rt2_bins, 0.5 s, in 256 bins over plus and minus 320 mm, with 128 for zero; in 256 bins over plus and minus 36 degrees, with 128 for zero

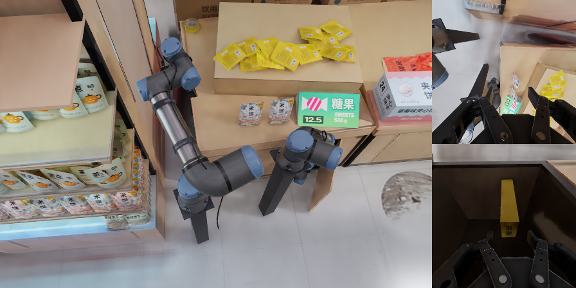R 250 -608 230, 59 -15 -79, 25 97 0, 69. L 352 112 1309, 4 -23 -97, 98 -19 9, 70. Camera -491 361 2463, 42 -18 -89, -39 -92 0

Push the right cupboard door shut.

0 121 121 138 134 129 125 52 128 128 128 128 128 128 52
